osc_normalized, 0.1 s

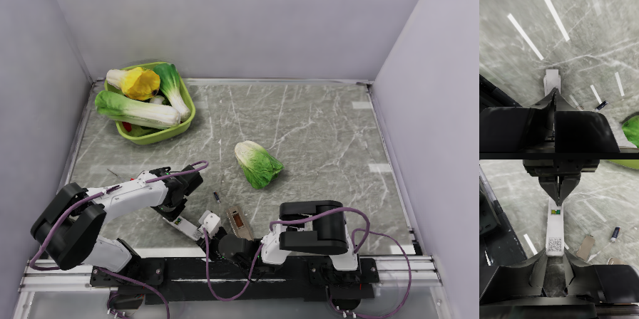R 104 107 18, 52 78 -34, 84 -55 0, 35. L 173 200 38, 24 32 -92, 83 -55 2, 3. Camera -191 19 969, 51 -3 -86, -1 -100 3

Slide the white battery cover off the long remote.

[0.000, 0.000, 0.000, 0.000, 0.000, 0.000, 0.47, -0.002, -0.022, 0.033, 0.000, 0.000, 0.000, 0.94]
